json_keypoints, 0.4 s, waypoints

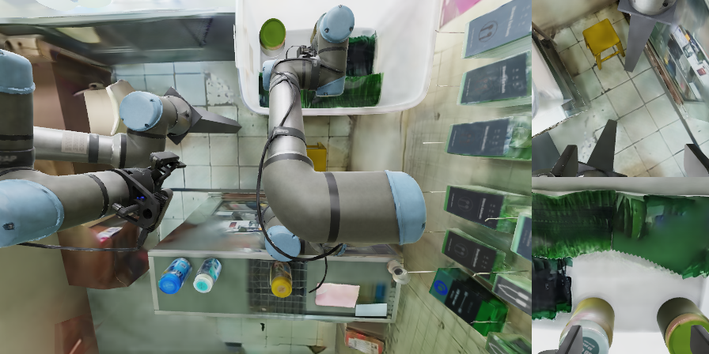R 543 60 384, 5 6 -100, -74 67 0, 88. L -20 62 745, 6 -20 -98, -96 -29 0, 87. Camera 242 -41 1257, -18 -10 -98, 70 -71 -6
{"right": {"points": [536.5, 52.9, 503.9, 582.6, 24.0, 384.2, 502.8, 96.2, 384.4]}, "left": {"points": [-27.1, 85.5, 862.0, -71.2, 46.7, 744.6, 30.9, 77.5, 744.5]}}

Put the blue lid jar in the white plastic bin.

{"right": {"points": [403.6, 18.6, 597.4, 457.3, 6.3, 478.0, 361.5, 54.8, 478.3]}, "left": {"points": [-27.0, 85.5, 861.9, -71.1, 46.6, 744.5, 30.9, 77.6, 744.3]}}
